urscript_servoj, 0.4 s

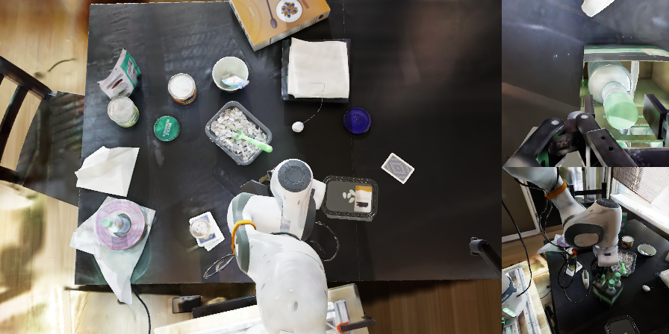R joints -18 3 -1 -151 0 155 55, 404 -138 155, 0 0 -100, 95 30 0, 48. Camera 283 -24 1352, 18 -4 -98, -20 -98 0
servoj([-0.3079, 0.0511, -0.0223, -2.6395, -0.0036, 2.6969, 0.9637])
rq_move(116)

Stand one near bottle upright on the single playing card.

rq_move(232)
